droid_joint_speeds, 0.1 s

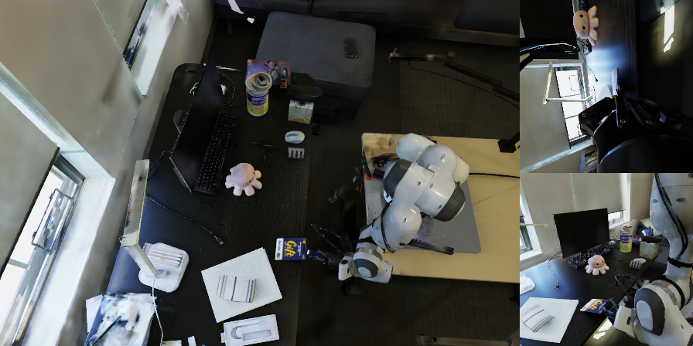R joints 55 36 2 -136 -103 113 84, 414 276 55, 89 -27 -38, -36 11 -93, 2. Camera 558 627 1514, 4 -44 -90, -100 -6 -1

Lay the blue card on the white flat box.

[0.01, -0.20, 0.00, -0.03, 0.01, 0.01, -0.18, 1.00]
